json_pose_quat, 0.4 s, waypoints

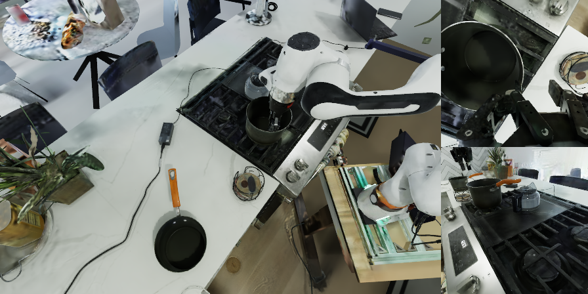R 515 -214 229, 2 -5 -100, 24 97 -4, 46. Camera 724 268 893, -2 -51 -86, -100 5 0
{"arm": {"position": [0.515, -0.214, 0.229], "rotation": [0.014, 0.119, 0.993, -0.023], "gripper": 0.046}}

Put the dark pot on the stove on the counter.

{"arm": {"position": [0.514, -0.224, 0.230], "rotation": [-0.004, 0.122, 0.992, -0.039]}}
